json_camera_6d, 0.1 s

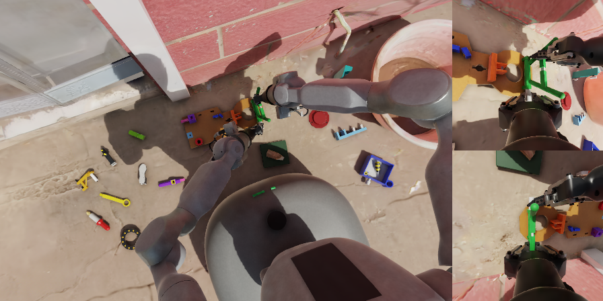R 119 -207 1107, -26 -10 96, -94 27 -22, 12. L 142 -105 1124, 46 -37 81, 78 -28 -57, 15. Camera 1142, 0 -5 -100
{"right": {"position": [0.119, -0.207, 1.107], "rotation": [0.241, 0.957, 0.162, -0.935, 0.274, -0.224], "gripper": 0.012}, "left": {"position": [0.142, -0.105, 1.124], "rotation": [-0.433, -0.888, -0.156, 0.775, -0.278, -0.567], "gripper": 0.015}}

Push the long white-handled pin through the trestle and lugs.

{"right": {"position": [0.120, -0.205, 1.109], "rotation": [0.241, 0.957, 0.164, -0.935, 0.274, -0.224], "gripper": 0.000}, "left": {"position": [0.143, -0.105, 1.124], "rotation": [-0.432, -0.888, -0.158, 0.771, -0.272, -0.576], "gripper": 0.000}}
